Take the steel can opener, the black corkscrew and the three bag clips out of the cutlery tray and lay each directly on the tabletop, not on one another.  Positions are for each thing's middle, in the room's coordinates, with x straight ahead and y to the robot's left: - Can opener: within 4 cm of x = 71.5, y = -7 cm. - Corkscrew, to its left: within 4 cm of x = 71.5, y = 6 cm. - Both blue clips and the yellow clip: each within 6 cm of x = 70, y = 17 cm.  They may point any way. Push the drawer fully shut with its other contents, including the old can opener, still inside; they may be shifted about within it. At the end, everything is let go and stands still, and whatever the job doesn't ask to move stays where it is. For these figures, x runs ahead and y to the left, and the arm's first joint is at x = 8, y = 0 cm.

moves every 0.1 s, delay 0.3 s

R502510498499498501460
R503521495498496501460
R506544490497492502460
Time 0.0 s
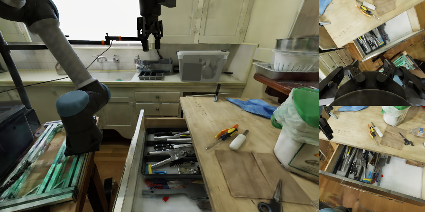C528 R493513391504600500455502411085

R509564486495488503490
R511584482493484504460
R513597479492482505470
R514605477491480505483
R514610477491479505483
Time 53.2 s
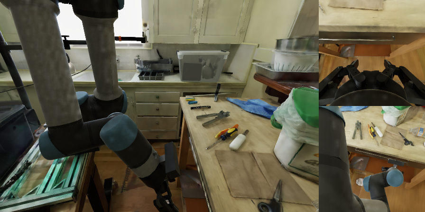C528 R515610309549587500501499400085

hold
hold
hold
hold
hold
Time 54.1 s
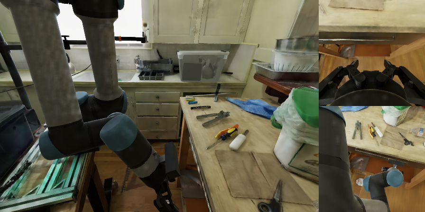C528 R515611309550587500501499400085

done
